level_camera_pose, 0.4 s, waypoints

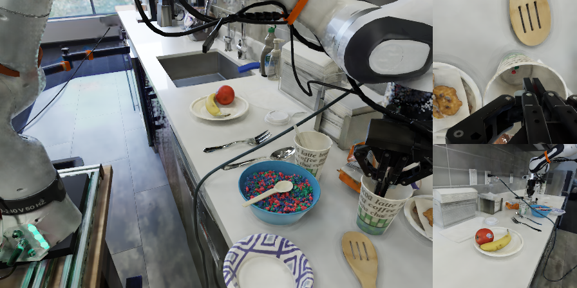R 299 381 403, -1 100 -1, -89 -1 45, 6. Camera 485, -2 55 84, 100 4 0
R575595351499600499411499545006

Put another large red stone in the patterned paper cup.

R577598352500600500410500544000
